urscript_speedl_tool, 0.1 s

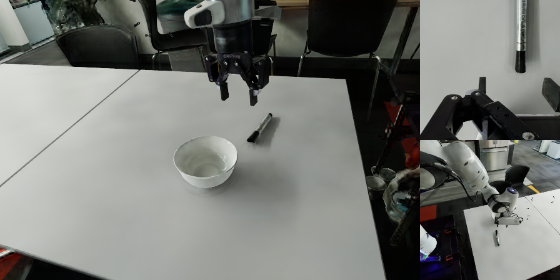R 40 297 528, 6 100 -4, 82 -8 -57, 70. Camera 405, -5 61 79, 100 8 0

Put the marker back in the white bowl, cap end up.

speedl(in_tool([0.066, 0.033, 0.074, 0.05, 0.02, -0.07]), a=5)
rq_move(54)
